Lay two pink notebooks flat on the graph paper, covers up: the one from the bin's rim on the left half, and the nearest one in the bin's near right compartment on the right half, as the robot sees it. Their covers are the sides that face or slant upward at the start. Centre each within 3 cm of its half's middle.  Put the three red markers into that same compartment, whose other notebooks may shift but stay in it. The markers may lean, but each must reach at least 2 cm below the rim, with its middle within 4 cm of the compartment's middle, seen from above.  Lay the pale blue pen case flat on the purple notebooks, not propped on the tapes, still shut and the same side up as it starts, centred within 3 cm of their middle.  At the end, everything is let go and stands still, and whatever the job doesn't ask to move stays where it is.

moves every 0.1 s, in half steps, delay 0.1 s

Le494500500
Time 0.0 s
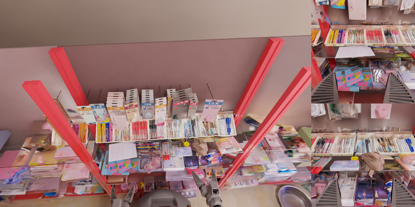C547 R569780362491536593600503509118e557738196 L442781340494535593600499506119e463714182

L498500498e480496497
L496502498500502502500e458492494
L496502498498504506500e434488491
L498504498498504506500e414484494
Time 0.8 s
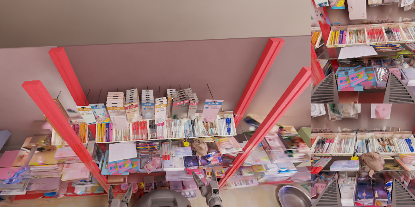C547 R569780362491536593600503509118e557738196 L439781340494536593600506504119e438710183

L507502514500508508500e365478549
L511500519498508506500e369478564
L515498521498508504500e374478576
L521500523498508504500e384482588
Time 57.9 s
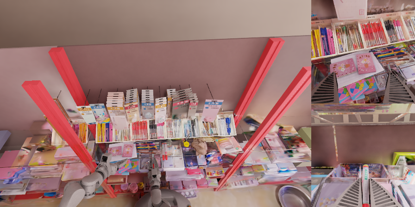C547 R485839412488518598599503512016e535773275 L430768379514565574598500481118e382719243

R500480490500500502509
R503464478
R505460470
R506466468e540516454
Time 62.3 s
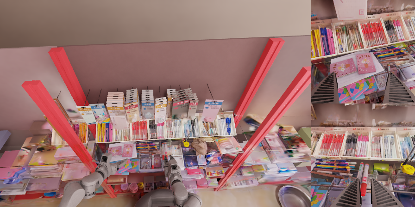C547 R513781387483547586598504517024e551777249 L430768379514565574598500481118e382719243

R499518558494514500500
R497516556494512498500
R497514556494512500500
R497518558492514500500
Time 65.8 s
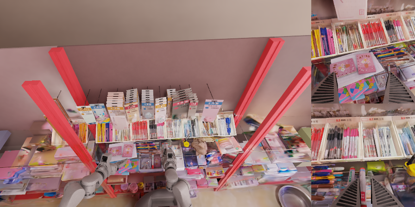C547 R515793407496552585600504502024e539775263 L430768379514565574598500481118e382719243

R494500496
R494506498
R494510498
R496512498
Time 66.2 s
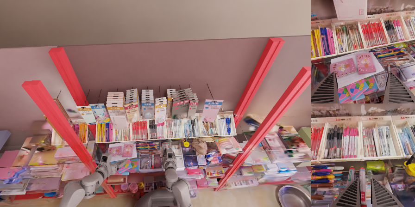C547 R515793407497553585600504501024e539775263 L430768379514565574598500481118e382719243

R496516496
R496514494
R496512494
R496512494
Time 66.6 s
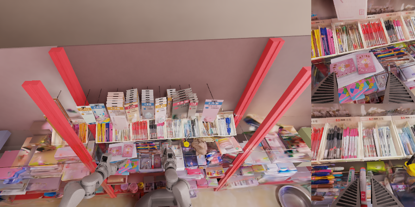C547 R515794408496552585600505502024e539775263 L430768379514565574598500481118e382719243

R496512494
R496512494
R496512494
R496512494
R496512494
R496508494
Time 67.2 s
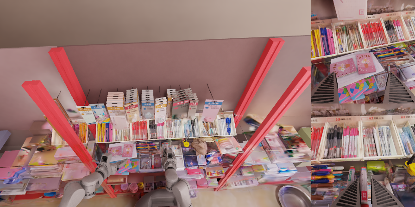C547 R515794407496552585600504502024e539775263 L430768379514565574598500481118e382719243

R498504496
R498502498
hold
hold
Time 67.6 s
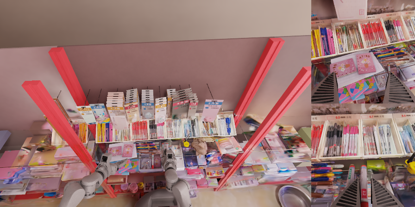C547 R515795407496553585600504502024e539775262 L430768379514565574598500481118e382719243

R498500498500498500482
R498500500500498500482
R500500500500500500491
R500498500500500500491
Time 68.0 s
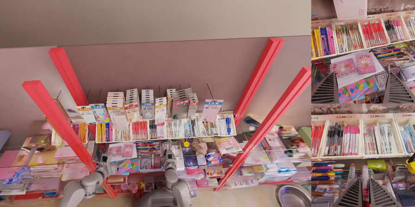C547 R515795407496553585600504503016e540775262 L430768379514565574598500481118e382719243

R500498500500500500491
R502478494
R501456488
R499444488
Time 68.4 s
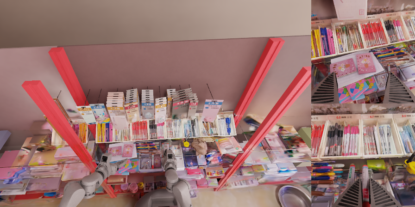C547 R515793406496554584600504502016e539775263 L430768379514565574598500481118e382719243

R495446488
R496466494
R496484498
R498494500
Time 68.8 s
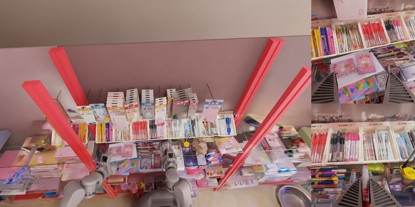C547 R515786404496554584600504502016e535774264 L430768379514565574598500481118e382719243

R498496500
R498496500
R498496500
R498496500
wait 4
R497498488502490500490
R493496476504478500490
R488502453506476500490
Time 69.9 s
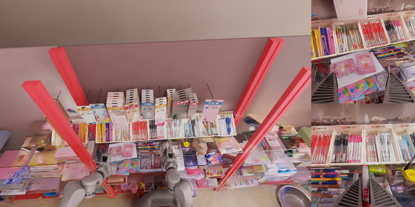C547 R513784402491552585600505508016e538774263 L430768379514565574598500481118e382719243

R483504439506480498490
R471504431506480500490
R482504455504488500490
R480504455504490502490
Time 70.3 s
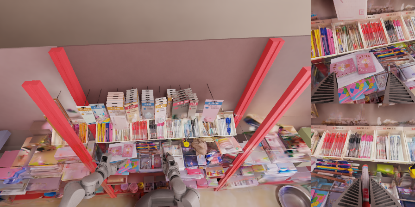C547 R509783392479548585598504522016e551778254 L430768379514565574598500481118e382719243

R469500442506490502490
R467504430508488502490
R484506453504492500490e566496463
R486524459506492500490e580490462
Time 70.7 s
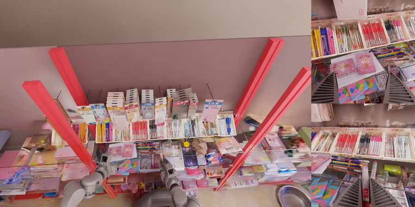C547 R503783381472544585596504529016e562777244 L430768379514565574598500481118e382719243

R478536455510492502490
R477556445510492502490
R488540463504494500490
R497550482504498500490
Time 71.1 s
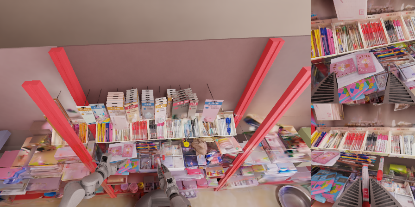C547 R499789373467539586594504534016e577773236 L430768379514565574598500481118e382719243

R500562494508502502490
R498582490508502502490
R500558492
R498556504506502500490
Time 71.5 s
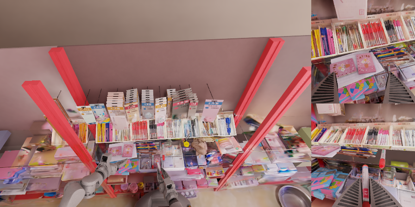C547 R498800372467534588594504534016e583771233 L430768379514565574598500481118e382719243

R495562516508504502490
R495572522510506502490
R497542518508506502490
R494530534506508502490
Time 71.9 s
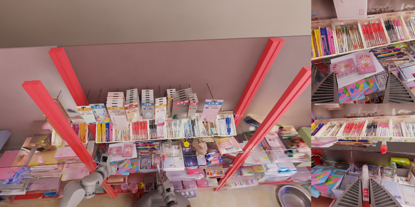C547 R497813374469530590595504531016e580772235 L430768379514565574598500481118e382719243

R491528554508510502490
R489534566510512502490
R492520548508508502490e449514526
R489508552506508502490e446512529
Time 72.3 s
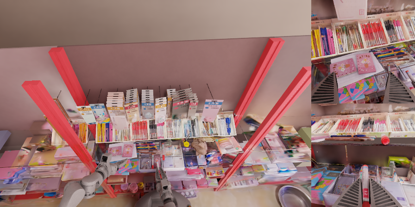C547 R496819383474526593597504525016e572776240 L430768379514565574598500481118e382719243

R493508566506512500490
R492508580506514500490
R493502558506510502490
R493500558506510502490
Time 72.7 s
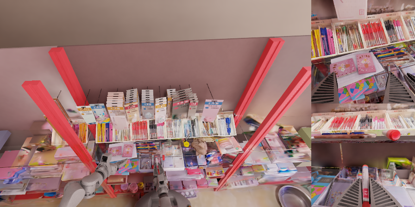C547 R493822394481523595598504519016e561778248 L430768379514565574598500481118e382719243

R493508568506512500490
R490508580508514500490
R495500558506510500490
R498522542504506500490
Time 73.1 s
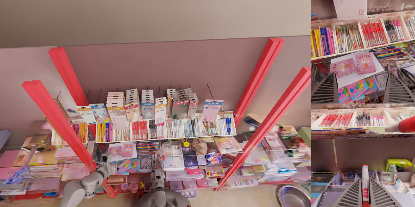C547 R491825405488520597599503512016e550778258 L430768379514565574598500481118e382719243

R502550534504506500490
R505542526
R503534516
R506546508
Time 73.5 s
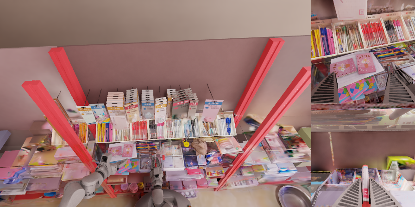C547 R490833410490518598600503510016e543777267 L430768379514565574598500481118e382719243

R508540504
R506522506
R504508504500500502514
R504504504500500502511
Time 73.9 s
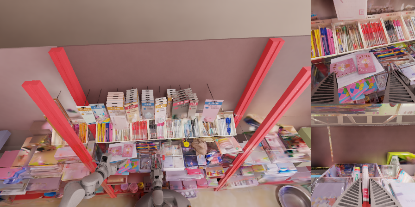C547 R490839411490518598600503509016e539775272 L430768379514565574598500481118e382719243

R506482492500502500509
R509464480
R507462470
R506468468
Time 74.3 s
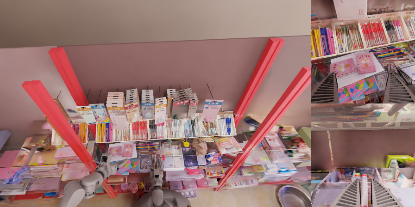C547 R491833410491517598600504508024e542776268 L430768379514565574598500481118e382719243

R505484478
R503500488
R502506494
R500504496
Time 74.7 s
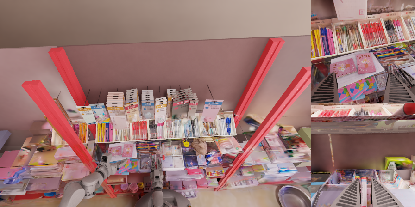C547 R491830407491518598600503508024e545777263 L430768379514565574598500481118e382719243

R500504496
R500504496
R500504498
R500502498
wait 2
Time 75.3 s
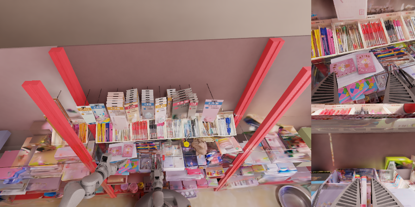C547 R491831406491518598600503509024e546778262 L430768379514565574598500481118e382719243

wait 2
R507488474498494502500
R517476447494490500500
R516490455494492500500
R516496453492492500504
R519486443490490500504
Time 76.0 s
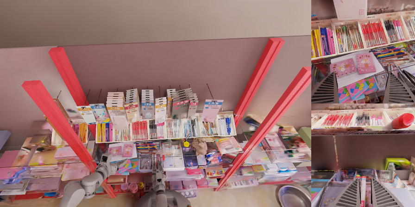C547 R493826399485520597599503514025e555778253 L430768379514565574598500481118e382719243

R523480431490488500500
R522492453492492498500
R529476443490492498500e547480440
R534452426486488497500e564468423
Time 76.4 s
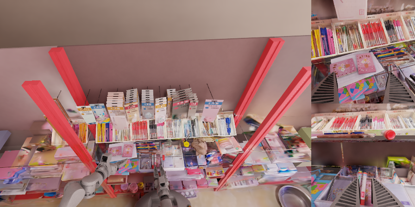C547 R495821388479525594598503521027e566776242 L430768379514565574598500481118e382719243

R536426426484490497505
R535414444482494495505
R531398478482500497500
R530392499482504497500
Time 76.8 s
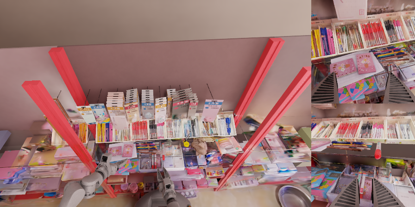C547 R501806376474535590596503526030e573772232 L430768379514565574598500481118e382719243

R524394533484508497500
R519396561486512497500
R511414569492512500500e365518589
R505430562494510502500
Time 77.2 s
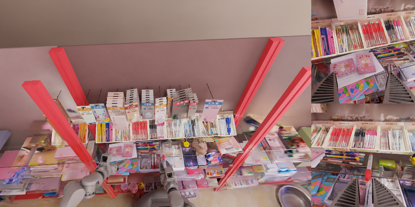C547 R506788382481546587598503521030e558775239 L430768379514565574598500481118e382719243

R506464536496506502500
R503482518
R504498506
R504500504
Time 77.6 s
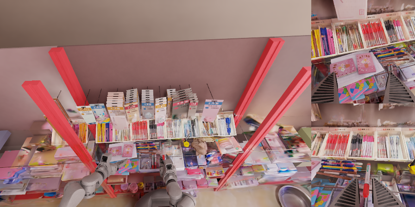C547 R506781387483548586598504517030e545775248 L430768379514565574598500481118e382719243

R502502502
hold
hold
hold
hold
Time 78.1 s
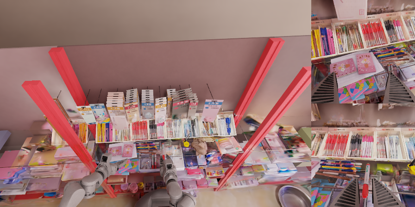C547 R506781388483548586598504517030e545775249 L430768379514565574598500481118e382719243

hold
R499510528498502500500
R497522556494506500500
R496514548494504500500
R492512550494504500500
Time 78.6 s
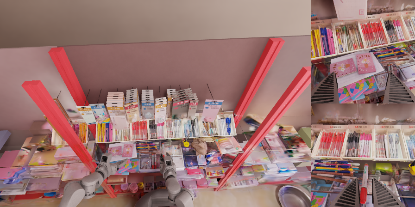C547 R507784394486550585599504514030e541775254 L430768379514565574598500481118e382719243

R495518562494506500500
R494514550496504500500
R492512532
R497518524
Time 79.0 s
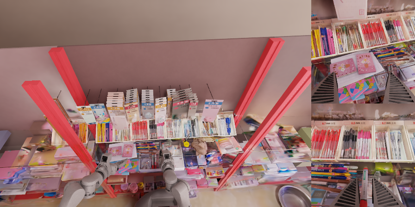C547 R506788403488553584599504512030e536774263 L430768379514565574598500481118e382719243

R499520514e521510513
R500518506e524510507
R506514504
R504512502
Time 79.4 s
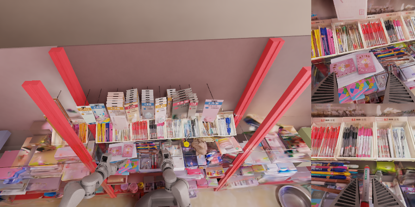C547 R506792405488553584599504512030e539775264 L430768379514565574598500481118e382719243

R506512500
R508516498
R510514498
R512510499
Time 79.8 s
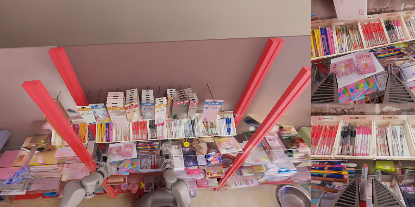C547 R507794406488553584599504512030e541776264 L430768379514565574598500481118e382719243

R508504500
R502500500e512504507
R498498500500500502477e510504506
R504496502500502500477
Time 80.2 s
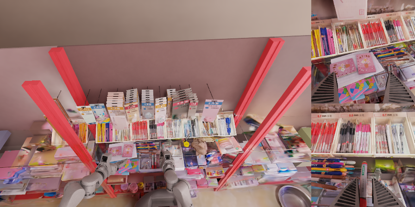C547 R508796405488554583599504512024e542777264 L430768379514565574598500481118e382719243

R504496502500502500490
R500498500500500500493
R502500500500500500493
R502500500500500500493
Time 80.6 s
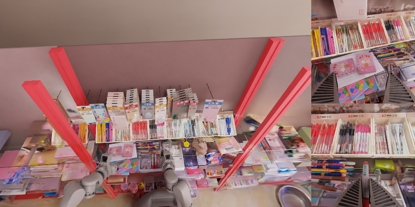C547 R508796406488554584599504512015e542776264 L430768379514565574598500481118e382719243

R502478494
R503456488
R499446486
R495448486
R493468490
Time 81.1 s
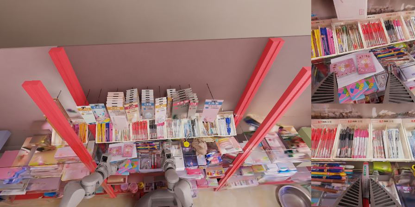C547 R510789404489554584599504511015e539775265 L430768379514565574598500481118e382719243

R488484495
R490496498
R490496498
R490498498
R490498498
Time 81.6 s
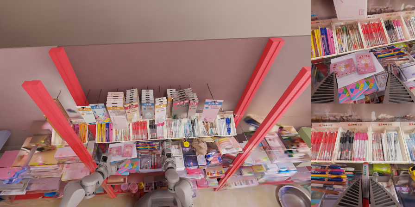C547 R509786403489554584599504511015e537775266 L430768379514565574598500481118e382719243

R494498498
hold
hold
hold
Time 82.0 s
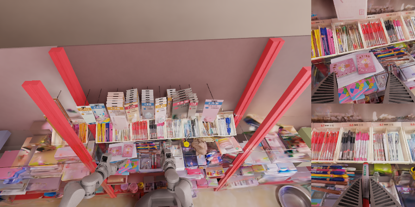C547 R509786403488554584599504511015e538775265 L430768379514565574598500481118e382719243

hold
R495498472504494500490
R491496445508488500490
R490500427508486500490
R492502425508484500490
R490502423508484502490
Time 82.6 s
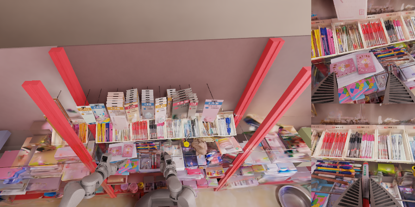C547 R506784393481549585598504520015e547777256 L430768379514565574598500481118e382719243

R496504452504490500490
R496514452506490500490
R491516441510488502490
R492524427510486502490
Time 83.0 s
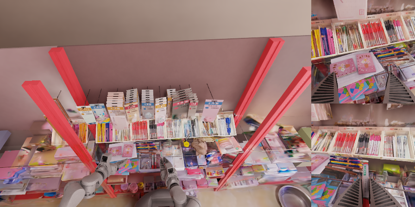C547 R503784382473544585596505528015e562777245 L430768379514565574598500481118e382719243

R499546446510492500490
R500566464510496500490
R499578472508496500490
R501578484508500502490
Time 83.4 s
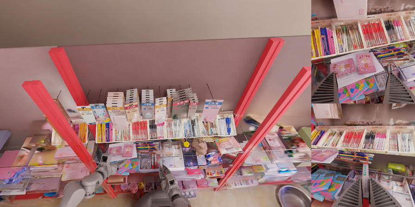C547 R502792373467537587594504534015e581772234 L430768379514565574598500481118e382719243

R500578494508502502490
R500578500510502500490
R499570518510504500490
R496566534510508502490
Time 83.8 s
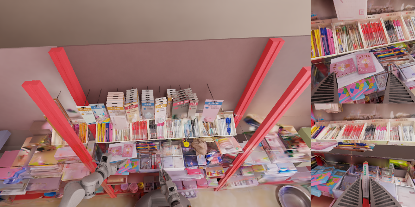C547 R501808372467532589594504533015e584770231 L430768379514565574598500481118e382719243

R496554546512508503490
R493540558510510502490
R493524570508510500490e436526539
R490514576510510500490
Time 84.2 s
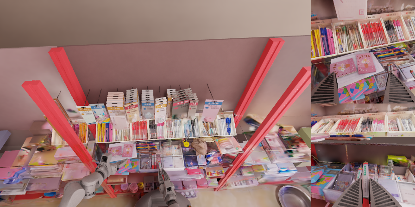C547 R500819380472527592596504528015e577774237 L430768379514565574598500481118e382719243

R494512580510512502490
R496508582508512502490
R492502582508512500490
R497496552506508500490
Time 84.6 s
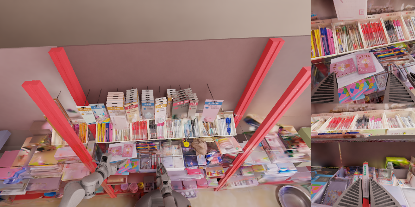C547 R498823394479523595598504521015e565778246 L430768379514565574598500481118e382719243

R495500552506506500490
R495512564506508500490
R494512572508510500490
R497530552506508500490
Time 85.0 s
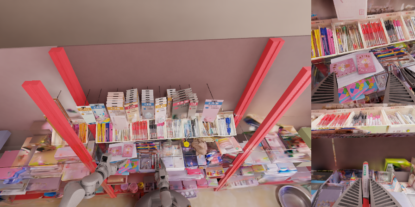C547 R497826405484520597599504516015e557779255 L430768379514565574598500481118e382719243

R500552532504504498490
R503536516
R500526510
R500534506
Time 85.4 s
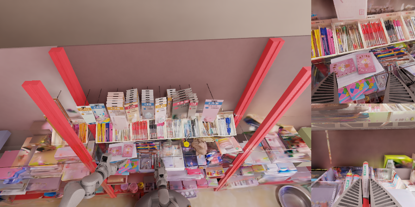C547 R497834410487519597599503513015e550779264 L430768379514565574598500481118e382719243

R498532502
R496516502
R496504502502498502514
R498500502502498502512
